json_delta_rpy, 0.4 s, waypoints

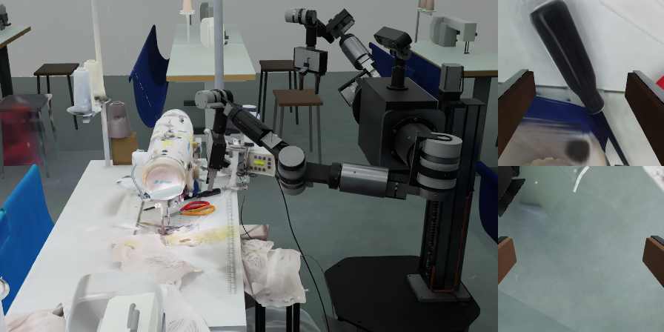R 290 -504 210, 1 -2 -100, 66 -75 2, 74. L 698 93 45, 19 2 -98, -8 100 0, 51. Base. Head 16 36. Camera 668 1978 830, -5 -93 -36, -100 5 0

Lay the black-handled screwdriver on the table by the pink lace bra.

{"right": {"position": {"x": -0.1, "y": 0.0, "z": 0.0}}, "left": {"position": {"x": 1.2, "y": -1.4, "z": -2.7}, "grip": 0.68}, "base": {"forward": 0.2, "left": 0.1, "turn_left": 0.0}, "head": {"pan": -0.1, "tilt": 0.0}}
